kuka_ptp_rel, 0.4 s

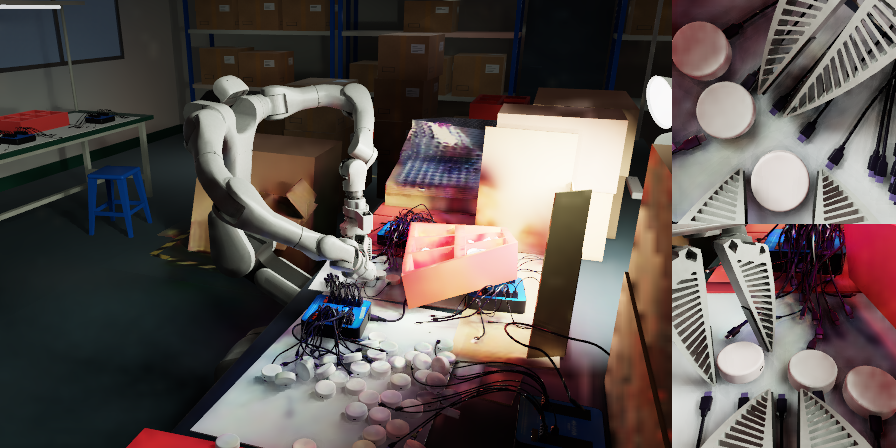R joints -27 -50 -94 -84 43 6 44, 452 25 17, -3 82 -57, 100 4 0, 20. L joints -14 40 124 -114 -124 45 35, 400 85 18, 10 -10 -99, -73 -69 0, 59. Camera 952 -1672 845, -32 88 -34, 94 34 0

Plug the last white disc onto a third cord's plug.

R: PTP_REL {A1 0.02, A2 -0.05, A3 0.03, A4 -0.13, A5 0.00, A6 -0.09, A7 -0.02}
L: PTP_REL {A1 -0.03, A2 -0.05, A3 0.04, A4 0.00, A5 -0.15, A6 -0.07, A7 0.11}
L: GRIP(59.8)
